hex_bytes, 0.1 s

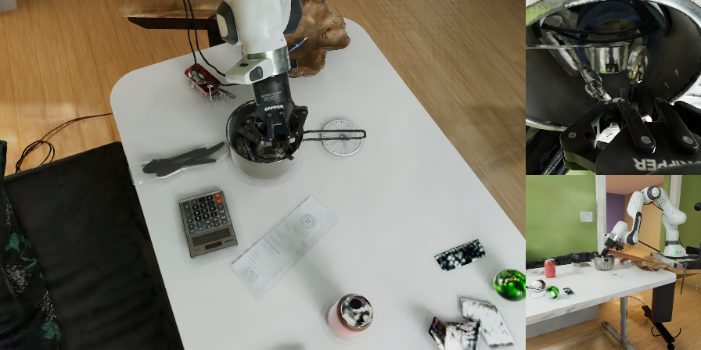R 49 735 448, 19 81 -56, 98 -19 5, 28. Camera 823, 1 89 46, 100 -1 0

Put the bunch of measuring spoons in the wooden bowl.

800800800800800800B19
